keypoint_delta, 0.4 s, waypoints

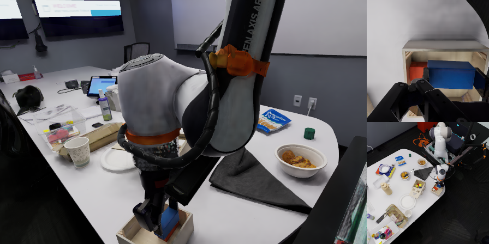R -69 385 324, 0 100 1, -53 1 -85, 59. Camera 483, -3 42 91, 100 8 0

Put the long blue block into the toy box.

R500430554480501462525500528
